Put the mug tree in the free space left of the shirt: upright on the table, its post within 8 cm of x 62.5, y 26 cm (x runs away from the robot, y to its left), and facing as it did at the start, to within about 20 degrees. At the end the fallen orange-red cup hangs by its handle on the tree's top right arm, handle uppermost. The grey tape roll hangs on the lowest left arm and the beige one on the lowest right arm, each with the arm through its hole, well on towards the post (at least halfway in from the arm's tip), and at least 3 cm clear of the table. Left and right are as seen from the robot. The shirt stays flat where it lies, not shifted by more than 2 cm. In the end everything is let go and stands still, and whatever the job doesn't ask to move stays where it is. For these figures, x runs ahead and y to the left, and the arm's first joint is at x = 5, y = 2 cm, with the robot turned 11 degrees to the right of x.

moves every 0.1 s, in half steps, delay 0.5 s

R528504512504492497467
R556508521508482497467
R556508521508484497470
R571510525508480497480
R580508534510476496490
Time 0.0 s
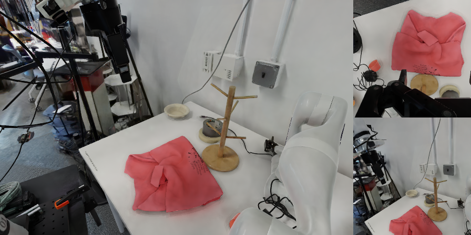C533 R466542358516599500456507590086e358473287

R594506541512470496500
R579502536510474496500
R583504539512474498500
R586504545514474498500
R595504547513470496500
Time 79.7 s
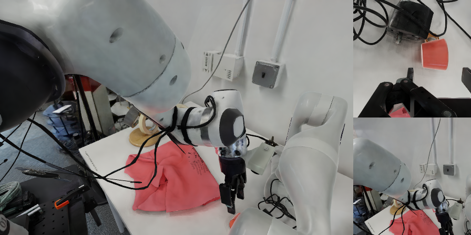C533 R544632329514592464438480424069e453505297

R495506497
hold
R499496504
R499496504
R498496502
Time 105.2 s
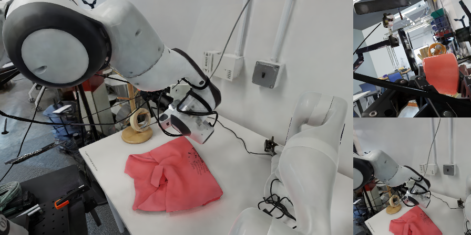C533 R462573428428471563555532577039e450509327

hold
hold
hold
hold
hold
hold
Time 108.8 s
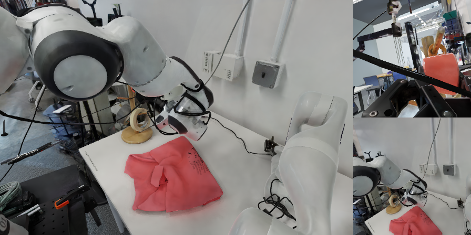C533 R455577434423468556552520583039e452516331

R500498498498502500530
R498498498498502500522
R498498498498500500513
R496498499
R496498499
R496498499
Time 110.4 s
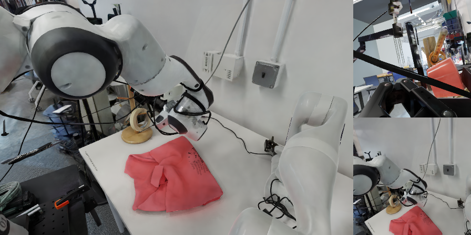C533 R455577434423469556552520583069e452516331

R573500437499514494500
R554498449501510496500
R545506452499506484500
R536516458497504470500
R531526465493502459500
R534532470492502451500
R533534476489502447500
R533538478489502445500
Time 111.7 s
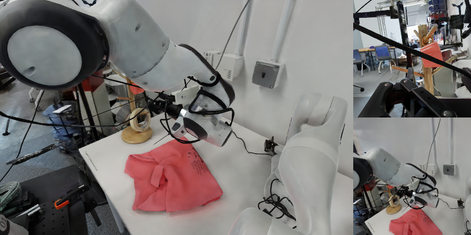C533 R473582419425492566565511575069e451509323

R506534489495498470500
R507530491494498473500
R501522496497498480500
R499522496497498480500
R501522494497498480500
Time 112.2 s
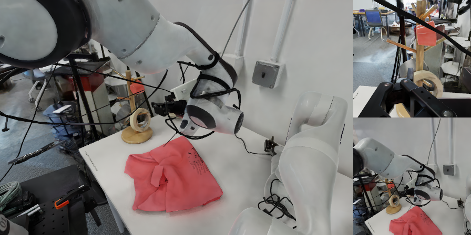C533 R479586415427515567568498574069e447502323

R503526493494498479500
R503524493494498479500
R499520496497496484500
R494516499498496488500
R492514501499496492500
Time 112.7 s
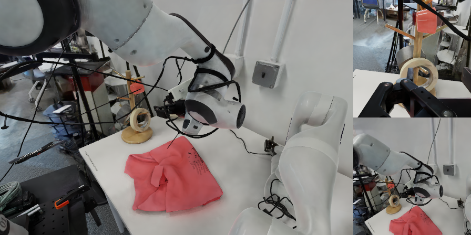C533 R482589414431526567568492573069e444499323

R492516501499496494500
R492514501499496494500
R492514503499496496500
R494512503
R496508503
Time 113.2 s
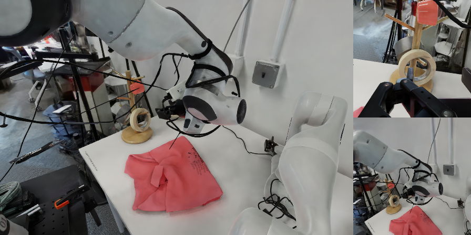C533 R483590412433533567568489573069e443497323

R498506502
hold
hold
hold
hold
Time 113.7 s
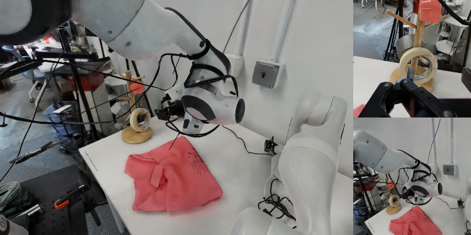C533 R482591412433534566567488574069e442497323

hold
hold
hold
hold
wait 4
R502498502
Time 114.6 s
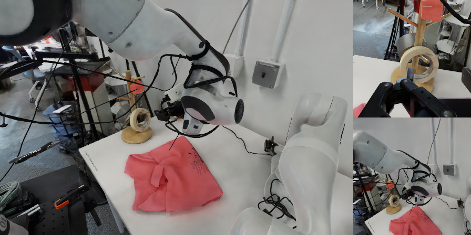C533 R482592412433534566566488574069e442497324

done
